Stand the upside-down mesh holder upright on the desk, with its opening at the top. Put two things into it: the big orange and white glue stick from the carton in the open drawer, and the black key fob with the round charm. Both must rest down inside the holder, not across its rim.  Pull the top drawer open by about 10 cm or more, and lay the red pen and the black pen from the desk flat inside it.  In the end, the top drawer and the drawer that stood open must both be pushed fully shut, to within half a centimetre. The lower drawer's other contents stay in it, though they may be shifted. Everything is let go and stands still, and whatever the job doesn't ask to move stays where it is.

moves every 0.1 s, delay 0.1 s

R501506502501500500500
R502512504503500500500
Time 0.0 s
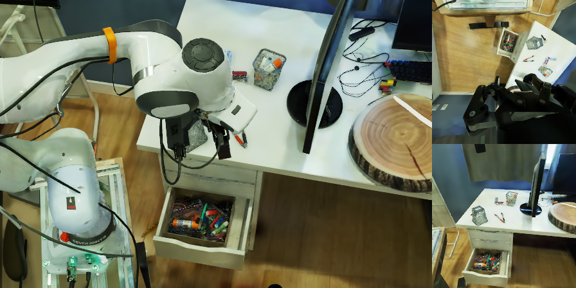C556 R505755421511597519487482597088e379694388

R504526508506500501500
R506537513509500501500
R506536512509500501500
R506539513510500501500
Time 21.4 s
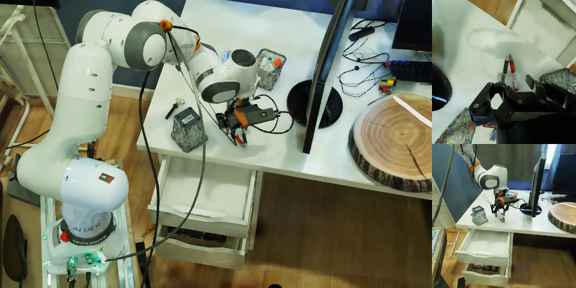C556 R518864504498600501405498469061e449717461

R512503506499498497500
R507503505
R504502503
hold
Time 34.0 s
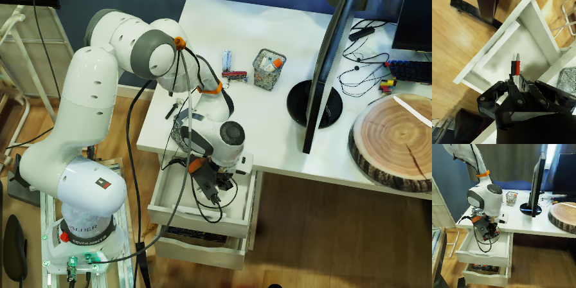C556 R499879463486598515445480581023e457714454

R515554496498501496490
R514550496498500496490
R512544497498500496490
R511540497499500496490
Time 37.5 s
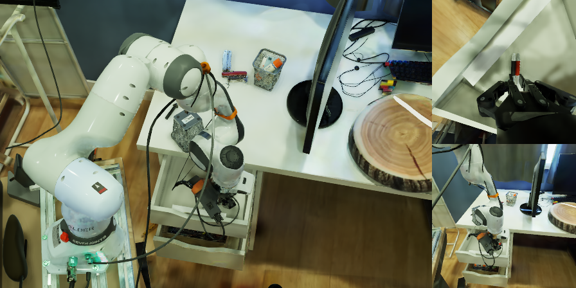C556 R503905462491599514445483582022e468738461

hold
hold
hold
hold
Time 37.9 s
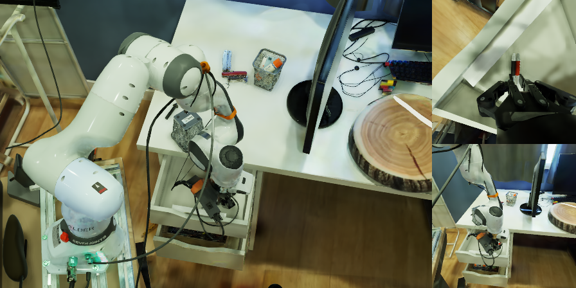C556 R503905462490599514445483582022e468737461

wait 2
R501500499500500500514
R501500499500500500512
R501500499500500500512
R501500499500500500505
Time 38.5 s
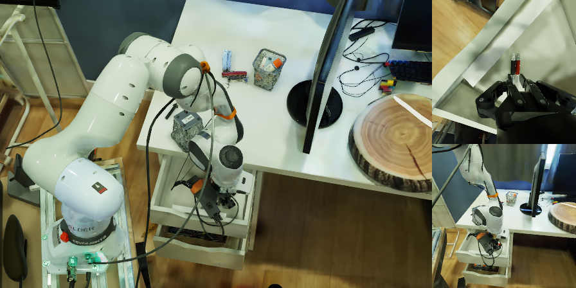C556 R503905462490599514445483582035e468737461

hold
hold
hold
hold
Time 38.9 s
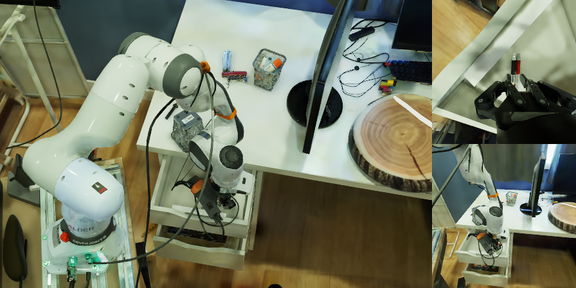C556 R503905461491599514445483582034e468737461

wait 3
R499495501
R499490501
R499476500500501501500
R499464498501502502500
R497449494503505504500
R495439491505509506500
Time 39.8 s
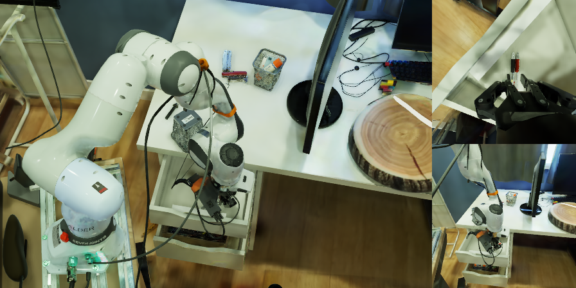C556 R504898461491599514446483582034e467731459

R491439486508514510500
R487442481511518512500
R484454477512520514500
R483465473513521515500
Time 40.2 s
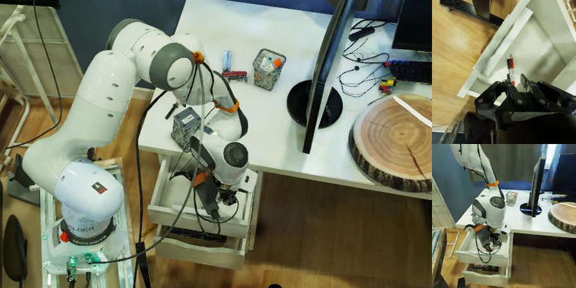C556 R503885457488597522457475587034e466719452

R483478472513521515500
R484487473513522515500
R485492474513522514500
R487495475513523514500
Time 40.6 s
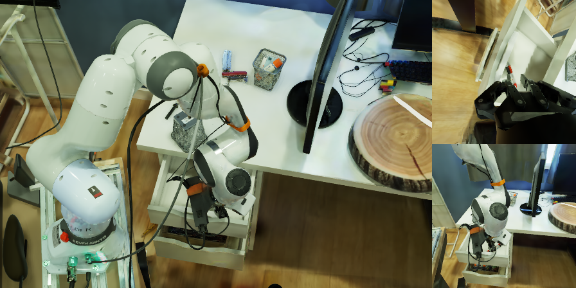C556 R497879447481591537480460589034e470713442

R489496476513523513500
R491497476512524513500
R491499475512524513500
R491501474512524513500e529513466
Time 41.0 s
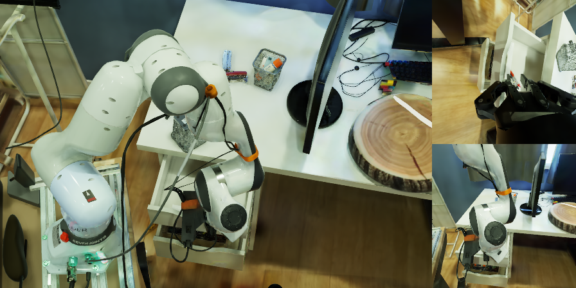C556 R492877438480582554508447584034e477713431

R492505474512524513492e531518466
R493508475512524514492
R496514480511523514484
R498520484511523515490
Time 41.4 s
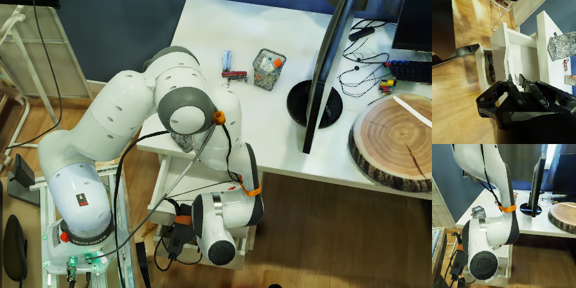C556 R489876432484573566529440574025e484716423

R501529491511523515482
R505537495512523515490
R506543499512522515487
R506547502512521515495
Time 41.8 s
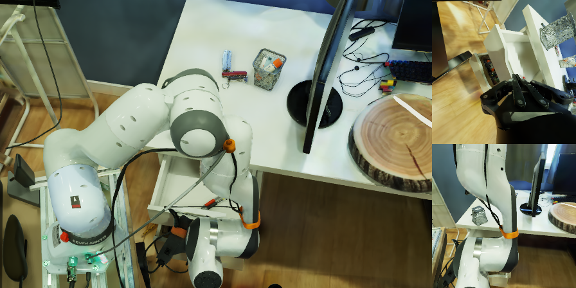C556 R487881428493563578554437556005e492727414

R505549506510518513500
R506550509509516512500
R506546514507511509500
R507541518505508507500
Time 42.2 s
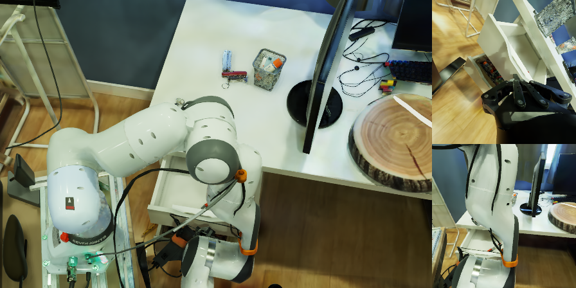C556 R488892429500556583567438541000e499740409

R507532521504505505500
R507525523503503504500
R508517530502502504500
R509513536502502504500
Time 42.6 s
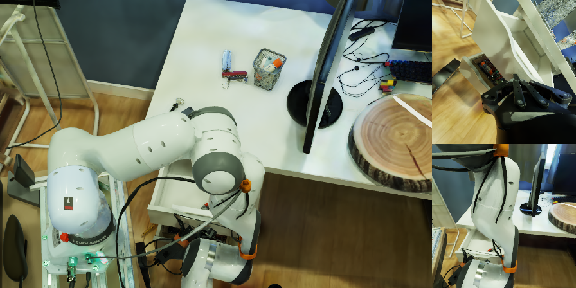C556 R489898434502554584569438538000e501747409

R510511546501502504500e499506512
R511511555501501504500
R511509558500500504500
R511507559500500504500
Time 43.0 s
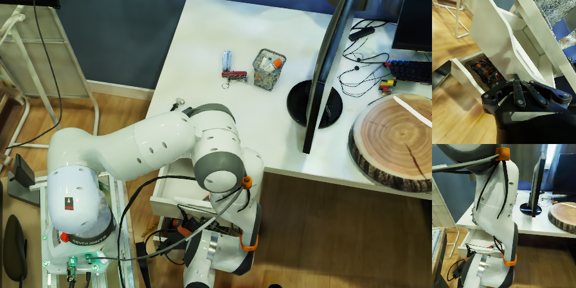C556 R491900444503553585569438537000e500748412

R510506559500500504500
R510505558499500503500
R508505543499501503500
R508504543499501504500
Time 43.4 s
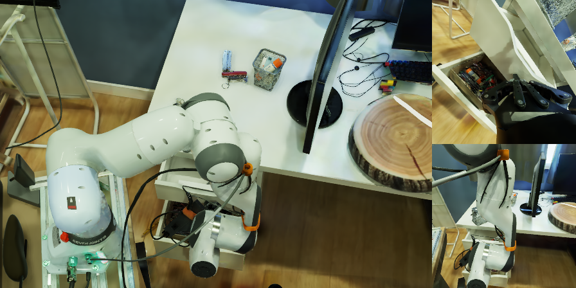C556 R494900459502552585569438537000e499747418

R508504544499501504500
R509504549499501504500
R510504552499501504500
R510504552500501503500
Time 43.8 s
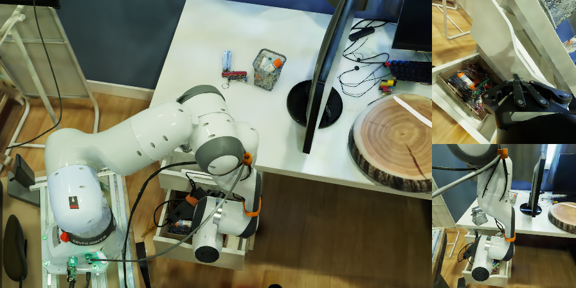C556 R496900469502553585569438537000e498747423

R509504547500501503500
R508504540500501503500
R507504533500502504500
R506505527500502504500
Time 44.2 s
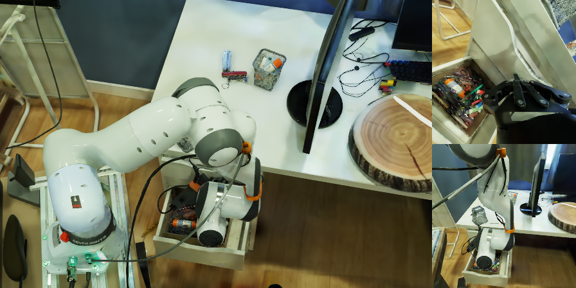C556 R499900481501553585569438538000e496747428

R505505522499502504500
R504506520499502503500
R504506519499502503500
R504506518500502503500
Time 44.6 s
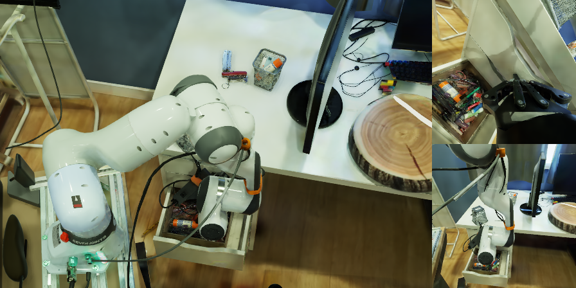C556 R499900484501553585569438538000e495747429

R504506518500502504500
R504506519500502504500
R504506517500502504500
R503506517500502503500
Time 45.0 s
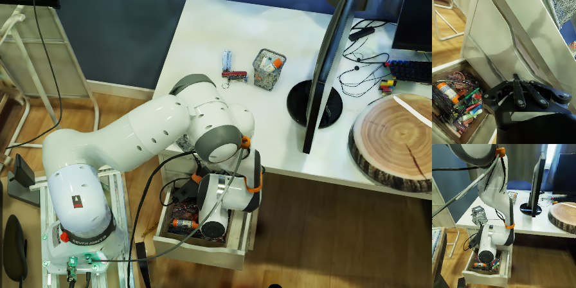C556 R500900486501553585569438538000e495747430

R503505517500502503500
R503505517500502503500
R503505517500502503500
R503505517500502503500
R503505517500502503500
R503505517500501503500
R502503514501501505500
R501502511502500506500
R499499502503498511500
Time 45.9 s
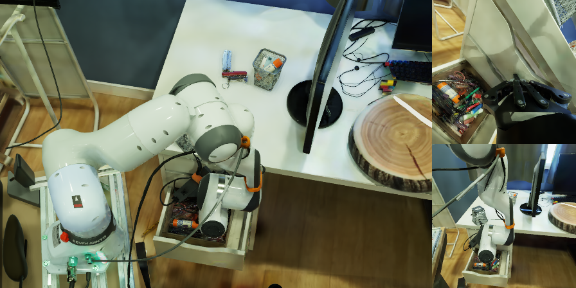C556 R500900486502554584570439538000e495747430

R497496493504495515500
R495489484506493520500
R494482475507492522500
R492469474507492524500
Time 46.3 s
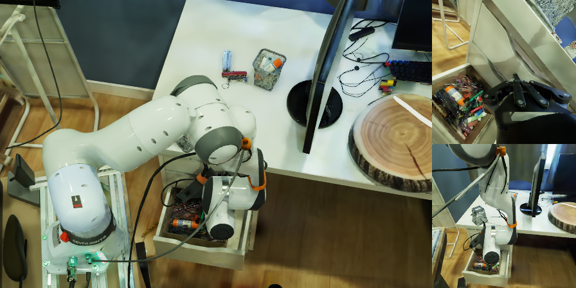C556 R498898484491551586574446540000e496746428

R489458477507492525500
R486444484506491526500
R483434490506491526500
R481429493505490526517
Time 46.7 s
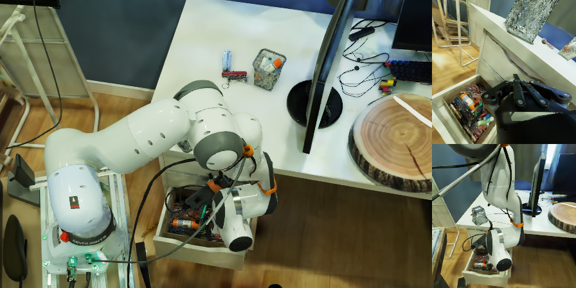C556 R496887477474540588581459543000e497743423

R480427494505490526517
R481434499505490526540
R484441504504490526540
R487456512504490525540
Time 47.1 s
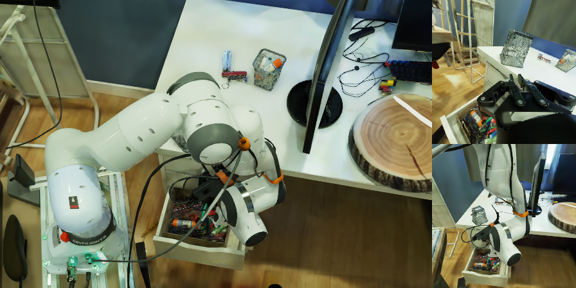C556 R492867477458526587584474548025e494734421

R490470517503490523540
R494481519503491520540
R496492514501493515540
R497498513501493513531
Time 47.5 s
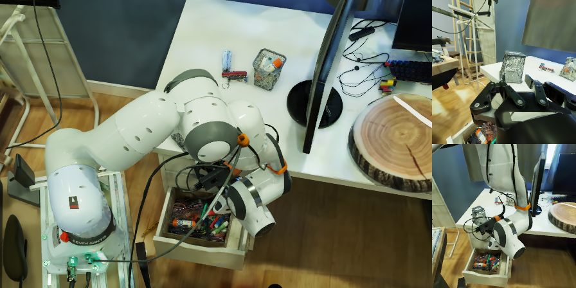C556 R490855483448512585584487553066e494732421

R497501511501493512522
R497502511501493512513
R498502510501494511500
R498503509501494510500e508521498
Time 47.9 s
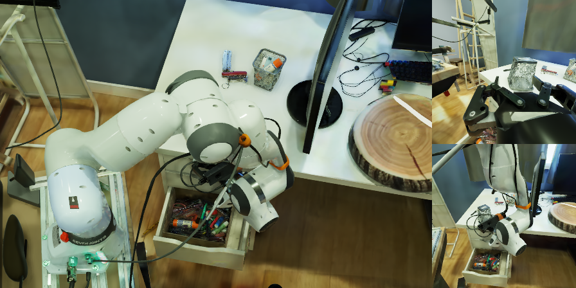C556 R490853486445507583583492555088e494734421

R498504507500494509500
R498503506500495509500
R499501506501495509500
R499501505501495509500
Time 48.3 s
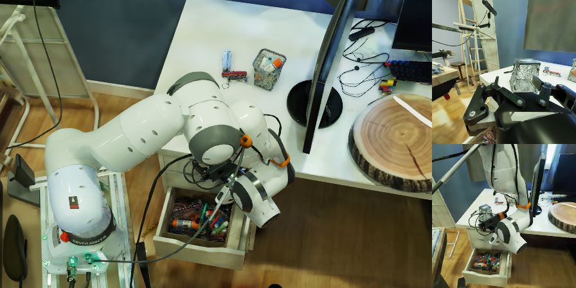C556 R490853489443505582582495557088e495736422

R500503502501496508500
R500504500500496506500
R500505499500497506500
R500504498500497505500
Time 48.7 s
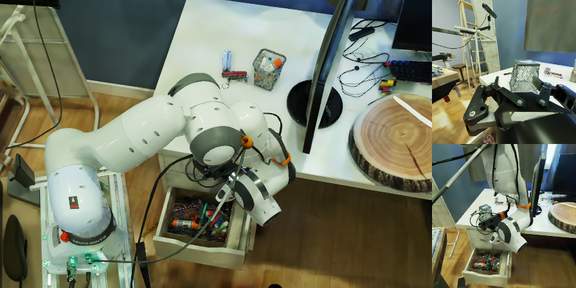C556 R490852490442502581581496558088e495737422

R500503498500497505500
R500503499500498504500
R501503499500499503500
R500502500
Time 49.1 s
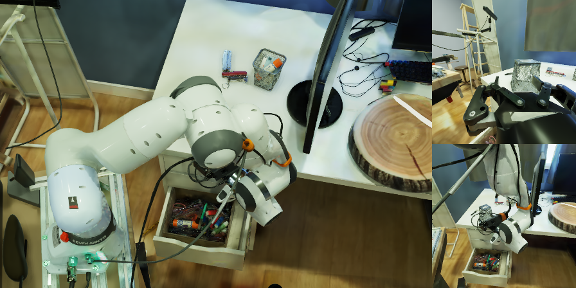C556 R490853490440500580580499560088e496740422

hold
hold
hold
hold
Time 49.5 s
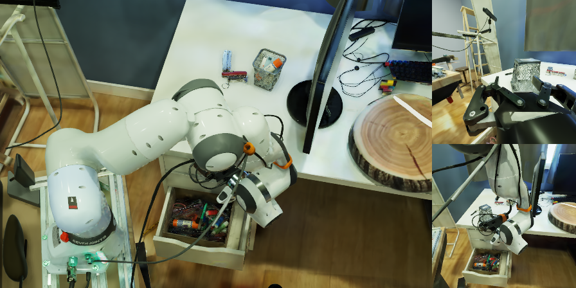C556 R490854490440499580580500560088e497741421

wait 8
R503499501
R505499503
R513500507
R521500512500499500500
R526501518
R526503523
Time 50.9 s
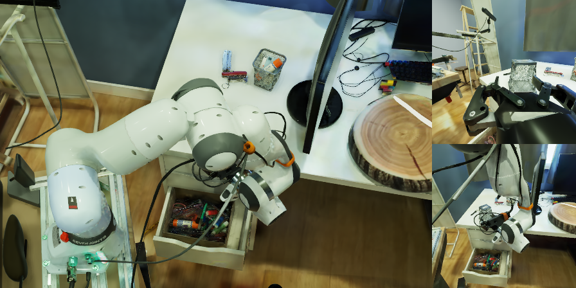C556 R494852492440500580580499560088e497741421

R516506526500498501500
R506510528
R494512529
R487514530
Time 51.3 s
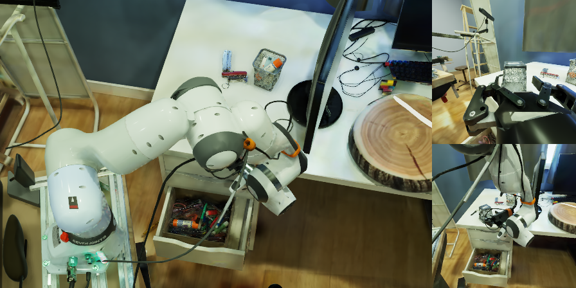C556 R497851498437501578578499563088e496742423

R484515532
R485516533500503501500
R486516531499504500500
R488515528499504500500
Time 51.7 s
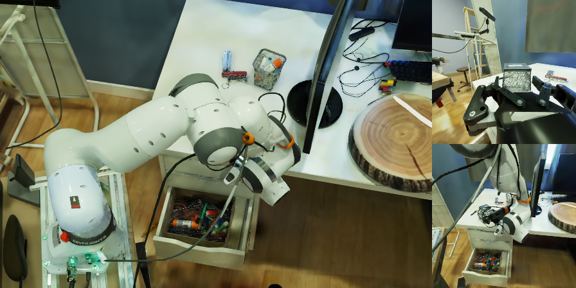C556 R492851505436499577577500564088e495743427

R491514521499504500500
R494513516499504500500
R498512511499504499500
R501512508499505499500
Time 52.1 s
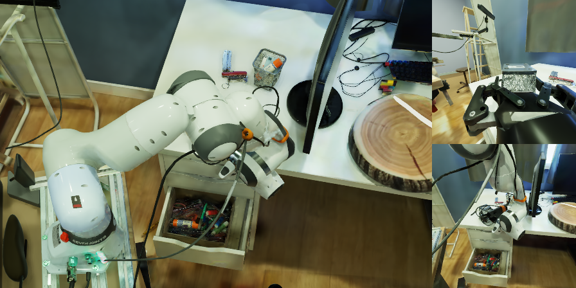C556 R488852510435499576576500565088e495744429

R502511506499505499460
R502511506499504499460
R502510506500504499460
R502510506500504499460
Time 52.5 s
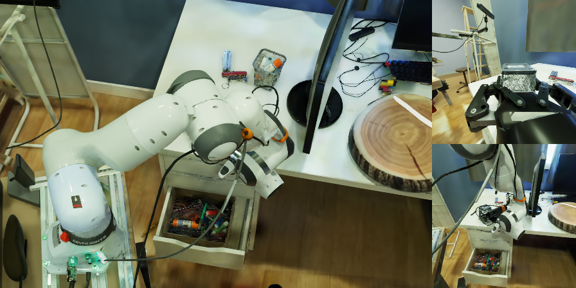C556 R488853510436499577577500564080e495744430

R501510505500504499460
R500510503499503499460
R499510501
R499510500
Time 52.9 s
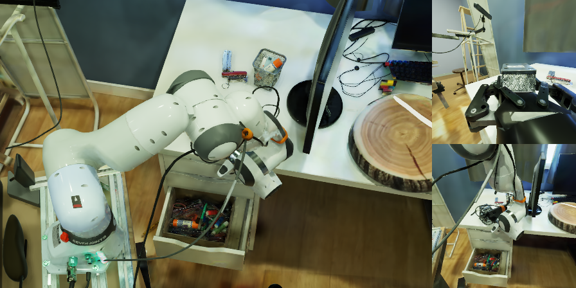C556 R489853512438498579579500562080e495744430

R499510499
R499511499
R499510499
R499510499
R499508499
R499506499
R499499499500500498490
R500492499500500497490
R501482498503500494490
R503472497505500491490
R505464496507500489490
